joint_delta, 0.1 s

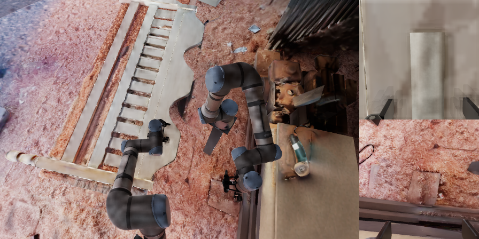R joints 47 -93 -110 -67 90 109, -257 -81 248, 1 0 -100, 46 -89 0, 88. L joints -144 -123 -91 -54 91 14, 296 -102 125, 5 -2 -100, -93 -37 -3, 87. Camera -63 185 1407, 23 -36 -90, -84 -55 0

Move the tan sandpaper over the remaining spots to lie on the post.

R500500500500500500499 L500501500499500500496
